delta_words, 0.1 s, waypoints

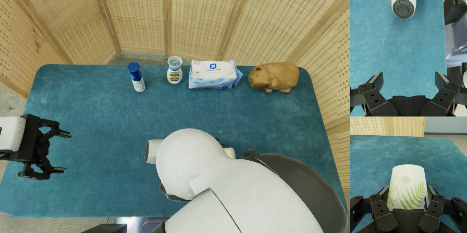R 212 794 140, 90 44 3, 4 -1 -100, 59. L -293 548 105, 42 91 2, 4 0 -100, 85. Camera 846, 2 93 36, 100 -2 0

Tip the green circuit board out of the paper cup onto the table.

R right 16 up 2 away 3 tipleft 1 open 1 L right 0 tipaway 0 close 1
